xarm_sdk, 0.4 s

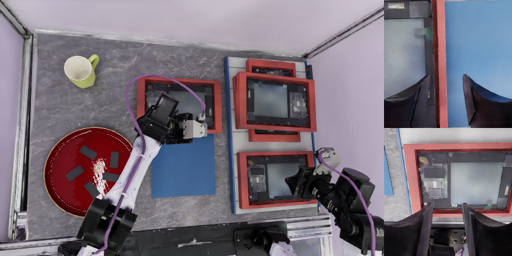R 240 -327 224, 49 1 -87, 1 -100 -1, 39. L 404 7 71, -1 -75 -66, -100 1 1, 45. Camera 307 171 900, 13 -23 -96, -1 -97 23
right.set_servo_cartesian([240.3, -326.7, 224.3, -179.5, -29.4, 0.5])
right.set_gripper_position(401)
left.set_servo_cartesian([403.9, 7.4, 71.0, 179.5, -49.0, -90.1])
left.set_gripper_position(454)

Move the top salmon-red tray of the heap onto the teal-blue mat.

right.set_gripper_position(407)
left.set_servo_cartesian([410.7, 5.4, 47.1, 181.8, -49.0, -90.9])
left.set_gripper_position(457)
